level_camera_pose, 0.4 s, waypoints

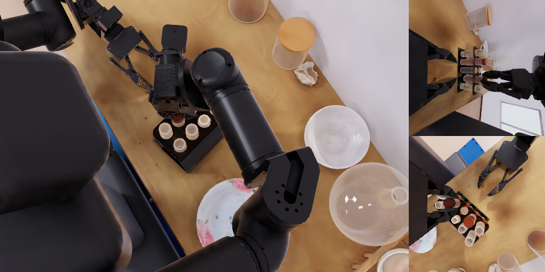R -59 1081 301, 0 100 -1, 100 0 -5, 28. L -107 1153 398, 69 27 -67, -69 0 -72, 42. Camera 1203, 0 97 22, 100 0 0
R485770325500600499600500495028 L473788349569527433431500428042

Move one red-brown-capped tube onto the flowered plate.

R485747325500600500600500495000 L473788350569527433431500428042
